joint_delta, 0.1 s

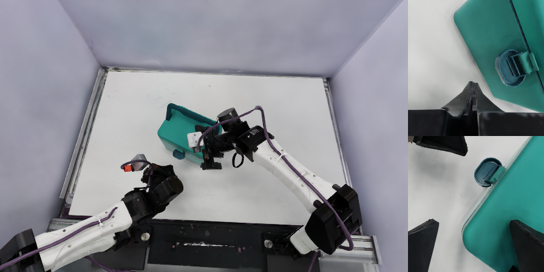R joints 37 103 82 -35 -44 -54, 281 36 168, -11 80 -59, 97 22 12, 82. L joints -54 64 28 -17 -49 -88, 242 153 105, 84 13 -52, 46 -68 57, 0. Camera 49 10 866, 39 2 -92, 5 -100 0

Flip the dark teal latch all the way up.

R503506498477508506499 L485563412719452280500
